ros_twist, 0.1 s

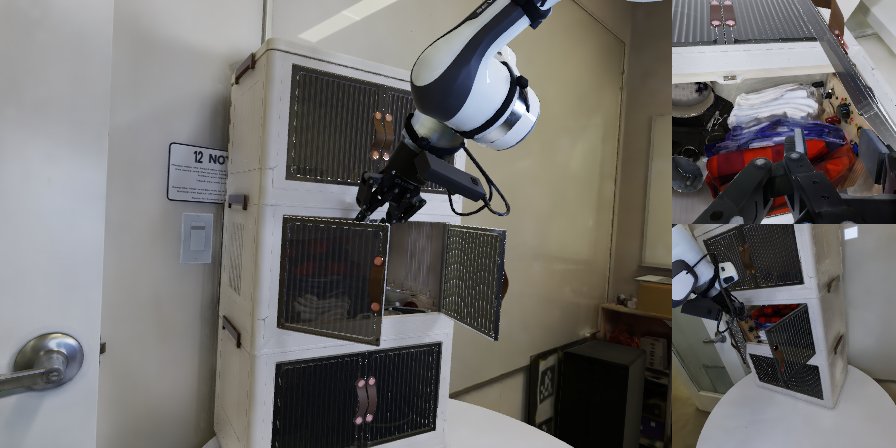R 708 112 502, 53 17 -83, 2 98 21, 43. Camera 147 571 529, 82 -57 -3, -57 -82 6

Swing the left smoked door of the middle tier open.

twist: {linear: {x: -0.034, y: 0.123, z: -0.003}, angular: {x: 0.00, y: 0.02, z: 0.18}}
gripper: {position: 0.044}
